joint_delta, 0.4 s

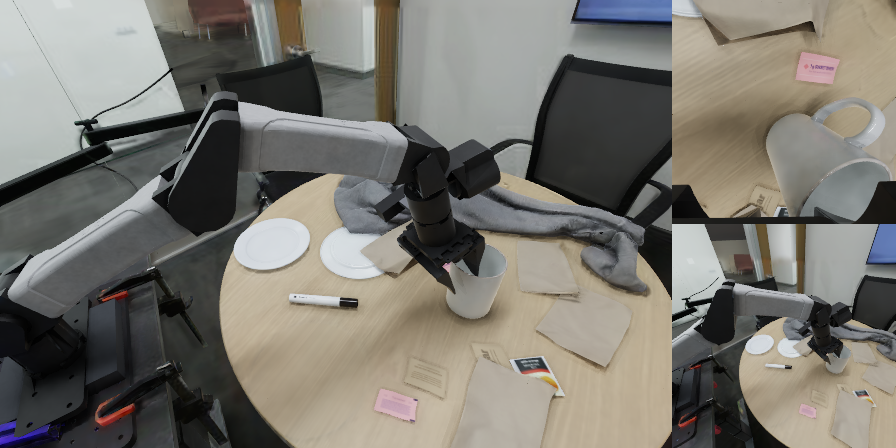R joints -15 157 140 -54 -3 -102, 575 -185 110, 32 -2 -95, 94 -4 33, 46. Camera 239 -413 535, 35 70 -62, 86 -50 -8

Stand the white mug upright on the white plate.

R501500504504496496499
